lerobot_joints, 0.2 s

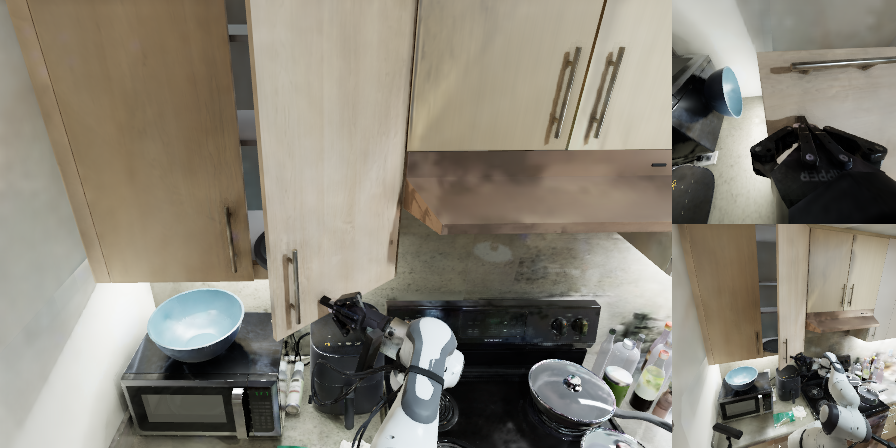R joints 7 -43 -40 -136 77 101 -7, 419 -62 645, 54 82 17, -3 -18 98, 0. Camera -431 -30 1320, 88 -6 -48, -7 -100 0
{"j1.pos": 6.7, "j2.pos": -42.8, "j3.pos": -39.6, "j4.pos": -136.3, "j5.pos": 76.8, "j6.pos": 101.2, "j7.pos": -7.4, "grip.pos": 0}

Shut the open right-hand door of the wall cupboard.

{"j1.pos": 6.9, "j2.pos": -41.9, "j3.pos": -35.0, "j4.pos": -137.1, "j5.pos": 80.9, "j6.pos": 107.7, "j7.pos": -8.9, "grip.pos": 0}
